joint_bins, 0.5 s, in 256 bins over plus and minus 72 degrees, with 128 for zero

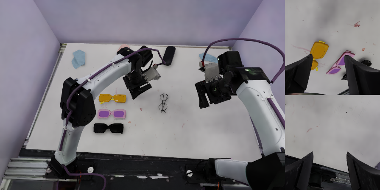R joints 3 80 74 -66 -6 -17, 267 -284 173, 30 12 -95, 36 -93 0, 64. L joints -37 130 120 -72 3 25, 357 48 94, 7 -12 -99, -88 -47 -1, 62. Camera -46 -12 778, 49 1 -87, 3 -100 0

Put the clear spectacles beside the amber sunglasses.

128 128 128 128 128 128 188 113 135 138 141 114 50 189
